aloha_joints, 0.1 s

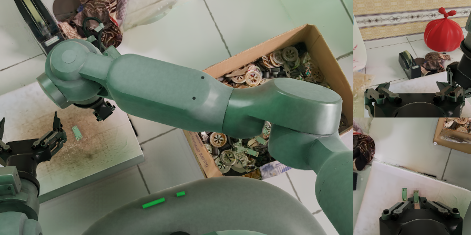R joints -20 90 -38 63 132 31 79, 415 87 131, 1 0 -100, -91 -42 -1, 10. L joints 90 -78 -30 -114 -9 31 3, 411 209 238, 78 -13 -61, -15 -99 1, 97. Camera 130 3 1272, 19 -6 -98, -27 -96 0
[1.568, -1.359, -0.523, -1.997, -0.153, 0.544, 0.061, 1.00, -0.346, 1.567, -0.656, 1.106, 2.302, 0.544, 1.378, 0.10]

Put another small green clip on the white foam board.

[1.568, -1.359, -0.523, -1.997, -0.153, 0.544, 0.061, 1.00, -0.320, 1.570, -0.708, 1.082, 2.368, 0.558, 1.340, 0.00]
